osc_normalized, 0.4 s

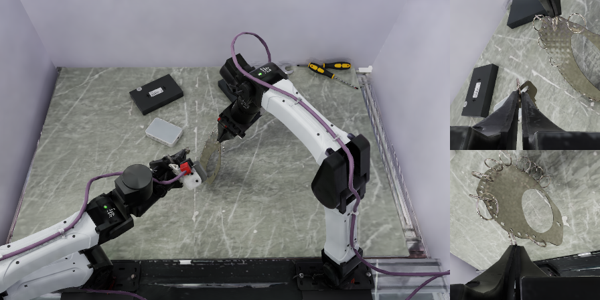R 320 -13 187, 16 23 -96, -64 -72 -28, 2. L 252 88 213, 78 -60 -17, -55 -53 -64, 3. Camera -177 10 952, 51 -3 -86, -1 -100 3

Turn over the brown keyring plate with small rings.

[0.121, -0.217, -0.146, -0.171, 0.009, -0.077, 1.00, 0.000, 0.000, 0.000, 0.000, 0.000, 0.000, 1.00]
